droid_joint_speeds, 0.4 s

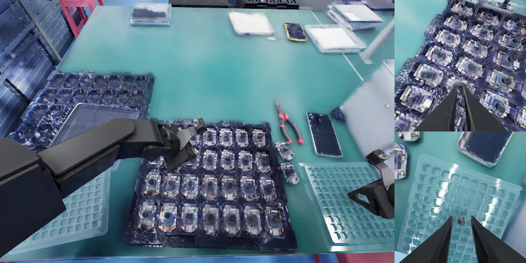R joints -43 60 70 -65 -71 14 41, 457 -466 28, 33 11 -94, 32 -95 0, 36. L joints 64 -8 -92 38 62 -34 -25, 572 -26 42, 19 -57 -80, -94 -34 1, 12. Camera 330 -21 518, 55 -4 -83, -2 -100 3

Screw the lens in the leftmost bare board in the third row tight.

[0.00, 0.00, 0.00, 0.00, 0.00, 0.00, 0.00, 0.80, 0.02, -0.08, 0.06, 0.34, 0.10, 0.40, -0.27, 0.53]
